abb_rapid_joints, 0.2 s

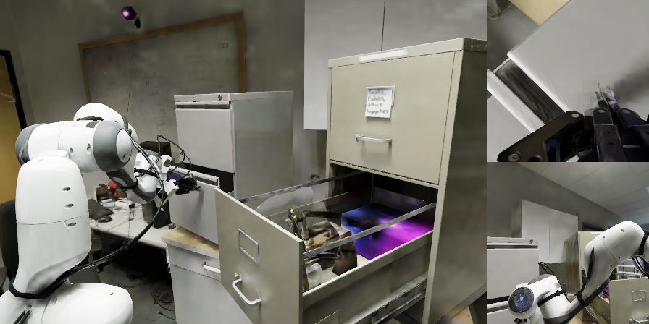R joints 29 8 2 -114 -81 132 61, 663 240 289, 81 -36 -47, -5 74 -67, 0. Camera -190 -546 674, 81 53 -23, 54 -84 -4
MoveAbsJ [29.0,8.4,2.1,-114.3,-81.0,132.4,61.4], vmax, fine, tool0;
g_MoveTo 0.4;

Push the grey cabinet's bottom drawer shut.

MoveAbsJ [26.4,15.5,0.5,-105.6,-80.5,135.9,56.4], vmax, fine, tool0;
g_MoveTo 0.3;
